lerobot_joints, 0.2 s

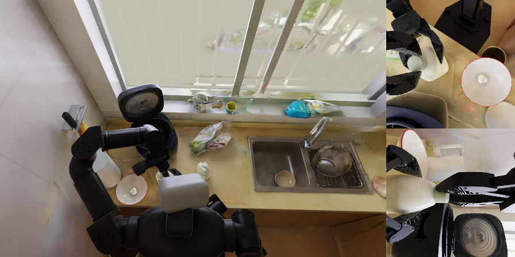R joints 12 -18 36 -113 -3 0 21, 335 134 141, 51 86 -4, 86 -51 0, 72. L joints -120 35 -116 -111 -34 -69 -39, 327 121 202, 0 1 -100, 84 55 0, 35. Camera -91 -36 1322, 53 1 -85, 3 -100 1
{"right_j1.pos": 12.3, "right_j2.pos": -17.8, "right_j3.pos": 36.0, "right_j4.pos": -113.2, "right_j5.pos": -3.2, "right_j6.pos": -0.2, "right_j7.pos": 21.0, "right_grip.pos": 78, "left_j1.pos": -120.1, "left_j2.pos": 35.5, "left_j3.pos": -115.5, "left_j4.pos": -110.7, "left_j5.pos": -33.6, "left_j6.pos": -69.2, "left_j7.pos": -39.0, "left_grip.pos": 37}

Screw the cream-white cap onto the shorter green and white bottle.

{"right_j1.pos": 12.3, "right_j2.pos": -17.8, "right_j3.pos": 36.0, "right_j4.pos": -113.2, "right_j5.pos": -3.3, "right_j6.pos": -0.2, "right_j7.pos": 21.0, "right_grip.pos": 38, "left_j1.pos": -117.6, "left_j2.pos": 34.7, "left_j3.pos": -111.1, "left_j4.pos": -110.0, "left_j5.pos": -39.6, "left_j6.pos": -74.0, "left_j7.pos": -34.8, "left_grip.pos": 37}
